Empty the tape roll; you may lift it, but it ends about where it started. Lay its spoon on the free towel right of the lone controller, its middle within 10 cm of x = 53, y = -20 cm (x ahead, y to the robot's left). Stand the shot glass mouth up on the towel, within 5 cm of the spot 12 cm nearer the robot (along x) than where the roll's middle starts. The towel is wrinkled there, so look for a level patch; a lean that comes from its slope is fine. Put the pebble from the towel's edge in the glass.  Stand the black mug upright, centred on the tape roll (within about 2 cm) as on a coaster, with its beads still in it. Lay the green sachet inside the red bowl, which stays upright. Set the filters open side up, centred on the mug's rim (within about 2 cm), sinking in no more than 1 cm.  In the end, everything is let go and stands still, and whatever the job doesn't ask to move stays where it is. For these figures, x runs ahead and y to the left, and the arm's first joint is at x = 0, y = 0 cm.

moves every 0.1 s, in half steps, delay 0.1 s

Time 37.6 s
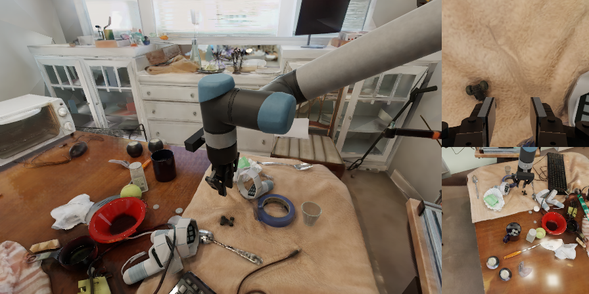C531 R493606366506600506550492586028

R316588515490470508500
R322592509490470508500
R342590504491474506500
R379574500494478505500
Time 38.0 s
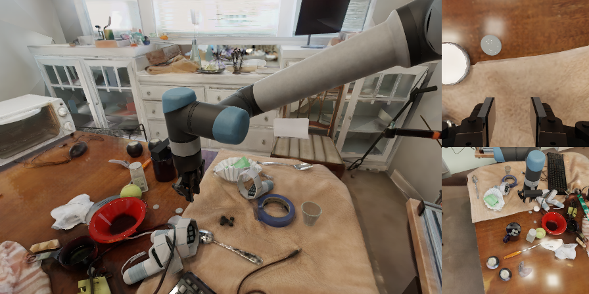C531 R471615368502600502539497592028

R422554498495486504500
R455536498496492502500
R479524498
R491516499
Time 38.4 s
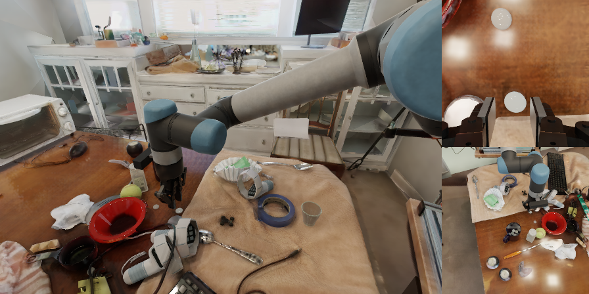C531 R462620368500600500535500594028

R498514499
R500512500
R501510498
R500506500
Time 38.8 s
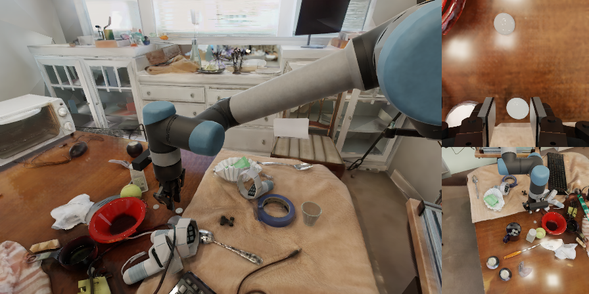C531 R461622368500600500534500594028

R502504501
hold
hold
hold
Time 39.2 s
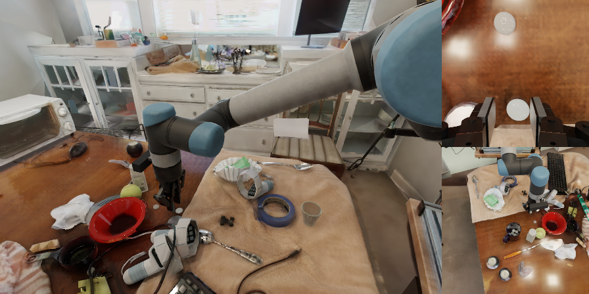C531 R461622368500600500534500594028

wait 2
R504500501
R506500502500502500500
R508500503
R508498503500504500500
R508496503
R507496505
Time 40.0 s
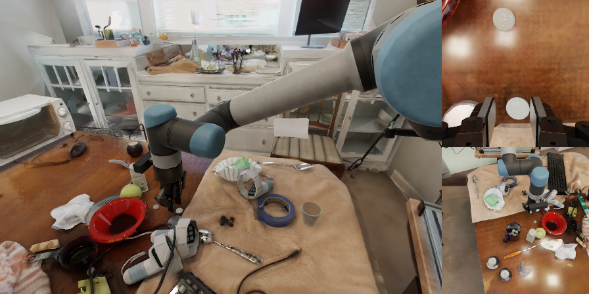C531 R462623368500600499535500594028

R507496505502506501500
R504496505
R504498505502506501500
R504498505
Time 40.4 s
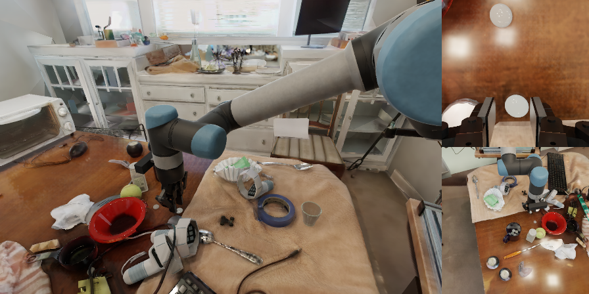C531 R463624368500600500536500593028

R504500505
R504500505502506501500
R504498505
R502498504
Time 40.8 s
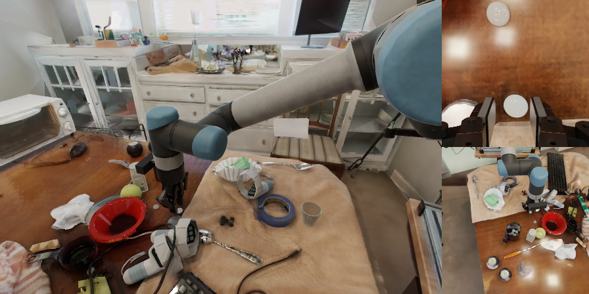C531 R463625368500600500537500593028

R502498504
R502500504
R501500506
R501502506
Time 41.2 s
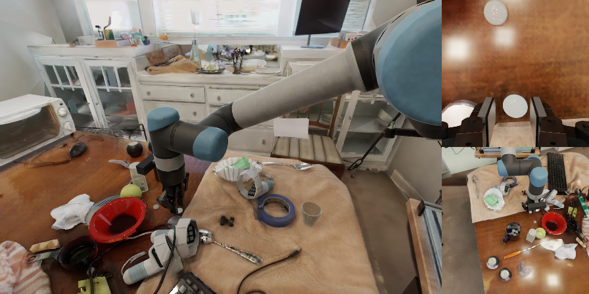C531 R463625368500600500538500592028

R501502506
R502502504
R502504504
R501506503
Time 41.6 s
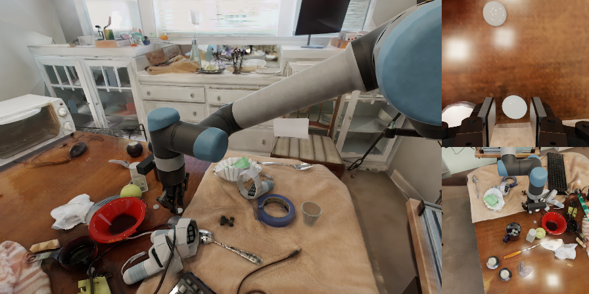C531 R463625368500600500538500592028

R501508503
R501510503
R502510504
R502510504
R503510502
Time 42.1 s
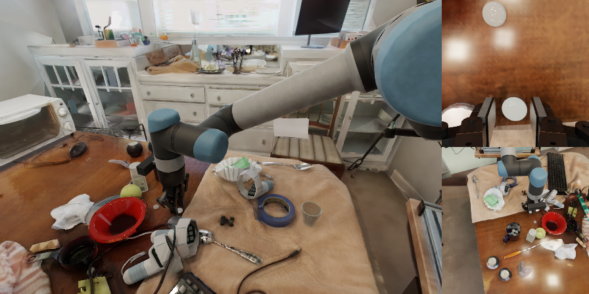C531 R463626368500600500539500592028

R503510502
R503510502
R502510504
R501510503
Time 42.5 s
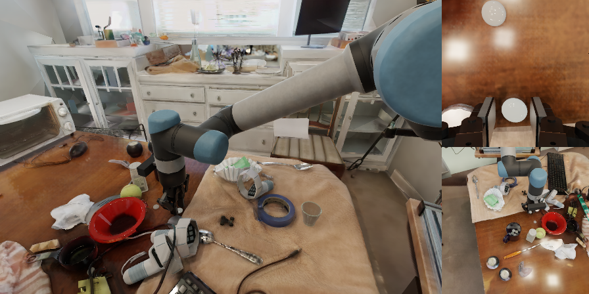C531 R463627368500600500539500592028

R501510503
R502508504
R501508503
R501506503
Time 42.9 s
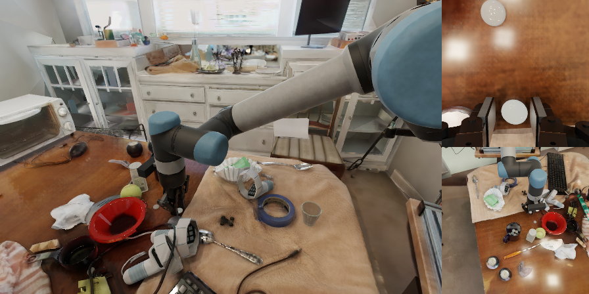C531 R463628368500600500539500592028

R502506504
R502506504
R502506504
R502508501
R500500500
hold
R501498498
R501496498
hold
R501496498
R501496498
R501496498500500500472
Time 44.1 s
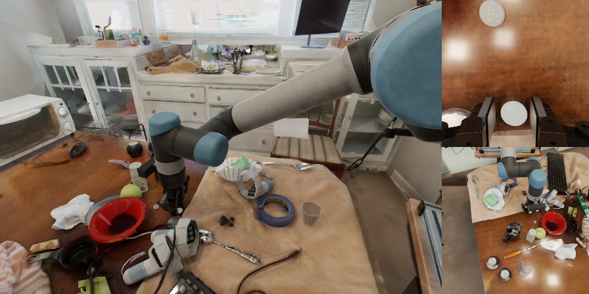C531 R463628368500600500539500592028

R501496498500500500472
R501496498500500500472
R501496498
R500500500500500500480
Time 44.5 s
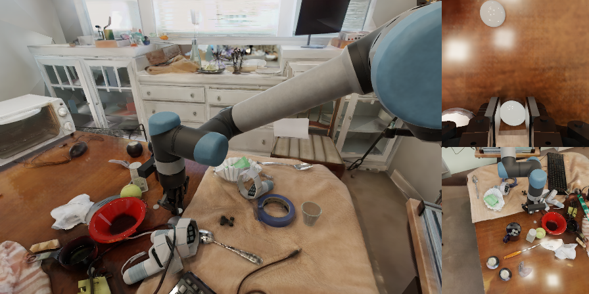C531 R463628368500600500539500592019

R500500500500500500481
R500500500500500500481
R500500500500500500481
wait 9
R500492500
R500486500
R500466500
R500446500
R497432501
R496424502
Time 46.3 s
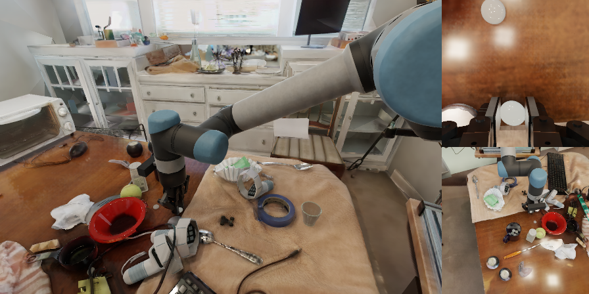C531 R464625368500600500539500592019

R496430502
R496438502
R496452502
R496466502
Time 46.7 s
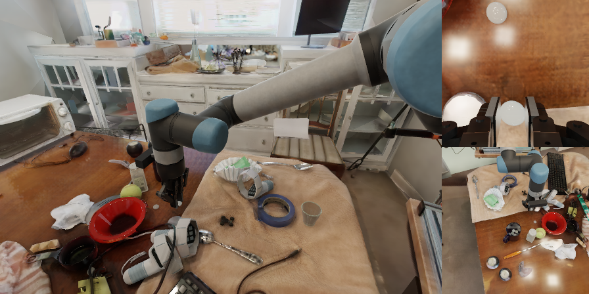C531 R464619368500600500539500592019

R496474502
R496480502
R496484502
R496484502
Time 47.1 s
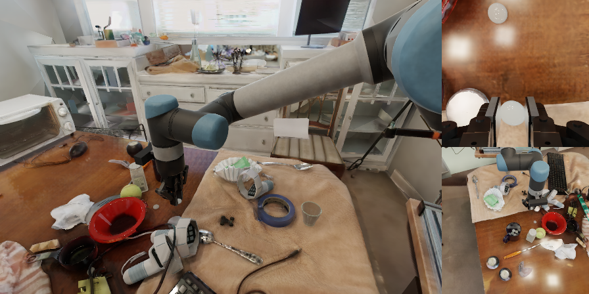C531 R464617368500600500539500592019

R496486502
R496490502
R497494501
hold
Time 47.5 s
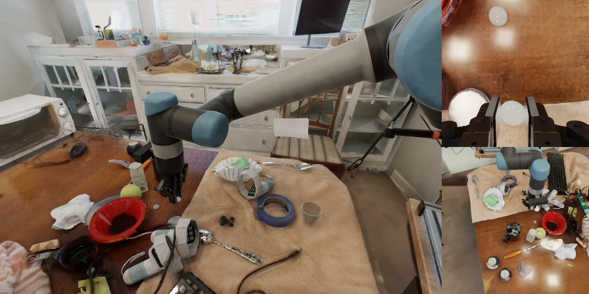C531 R463615368500600500539500592019

hold
hold
R501504498
R501504498
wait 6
R509498501
R532486510
R567470519
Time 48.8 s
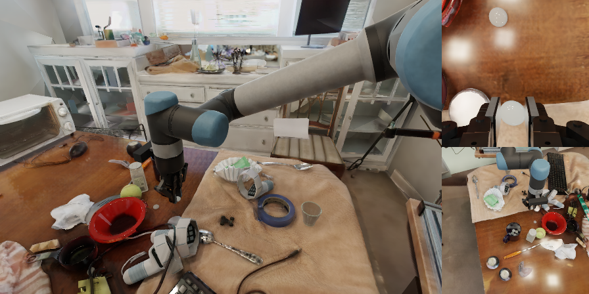C531 R464615368500600500539500592019

R611448529
R656432534
R699422531
R737420521
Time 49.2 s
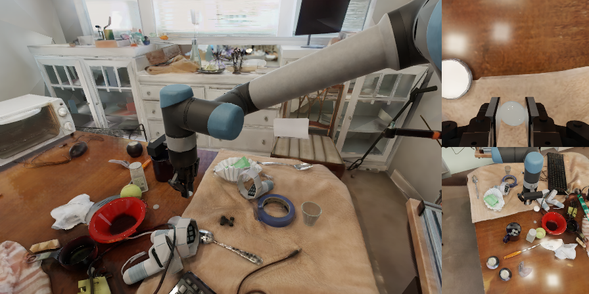C531 R478610371500600500539500592019

R694438514
R714446498
R730456482
R757466464
